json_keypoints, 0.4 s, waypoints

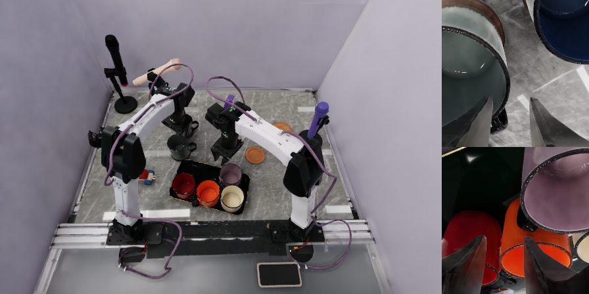R 248 -18 145, 4 2 -100, -64 -76 -4, 30. L 393 144 121, 21 19 -96, 85 -53 8, 30. Camera -124 7 858, 51 -3 -86, -2 -100 2
{"right": {"points": [243.9, -20.3, 264.5, 264.3, 1.5, 145.6, 232.0, -36.9, 143.6]}, "left": {"points": [367.7, 121.1, 236.0, 414.2, 130.6, 123.1, 372.4, 156.6, 118.9]}}

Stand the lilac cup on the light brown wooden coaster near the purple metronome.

{"right": {"points": [241.9, -17.9, 248.8, 257.3, -0.2, 128.5, 224.2, -37.1, 129.0]}, "left": {"points": [367.7, 121.1, 236.1, 414.5, 130.4, 123.1, 372.2, 156.8, 118.9]}}
